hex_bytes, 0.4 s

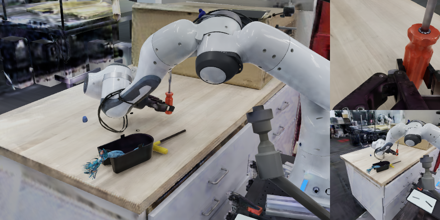R 16 568 1382, 83 40 38, 42 1 -91, 28. Camera 620, 0 39 92, 100 0 0

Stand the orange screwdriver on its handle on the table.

7FA800801800800800FEF
